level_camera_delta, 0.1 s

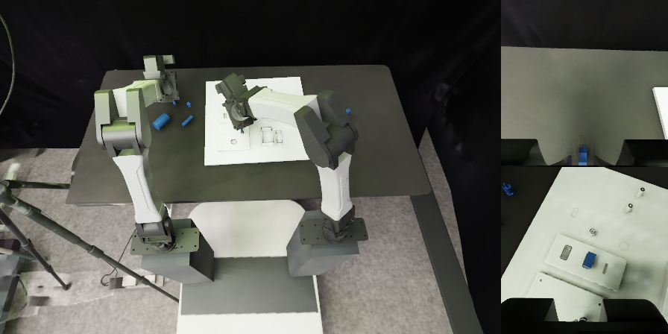R -39 780 561, -19 84 52, 91 -5 41, 9. L -299 792 701, -5 70 71, 100 0 6, 25. Camera 830, -1 89 46, 100 1 0

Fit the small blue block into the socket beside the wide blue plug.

R502506498499500499491 L499515503498502499499
